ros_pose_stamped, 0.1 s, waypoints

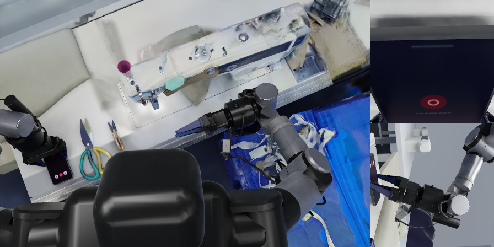R 218 -62 189, -35 94 4, 1 -4 100, 97. L 169 374 17, -33 -12 -94, 34 -94 0, 74. Camera 120 -81 1226, 12 0 -99, -6 -100 0
right_pose: {position: {x: 0.2183, y: -0.0624, z: 0.1889}, orientation: {x: 0.122, y: -0.682, z: -0.710, w: 0.126}}
right_gripper: {position: 0.0974}
left_pose: {position: {x: 0.1691, y: 0.3737, z: 0.0168}, orientation: {x: 0.970, y: 0.169, z: -0.173, w: 0.030}}
left_gripper: {position: 0.0744}

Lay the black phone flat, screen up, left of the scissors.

right_pose: {position: {x: 0.2186, y: -0.0624, z: 0.1890}, orientation: {x: 0.122, y: -0.683, z: -0.709, w: 0.126}}
right_gripper: {position: 0.0976}
left_pose: {position: {x: 0.1692, y: 0.3738, z: 0.0170}, orientation: {x: 0.970, y: 0.169, z: -0.173, w: 0.030}}
left_gripper: {position: 0.0937}
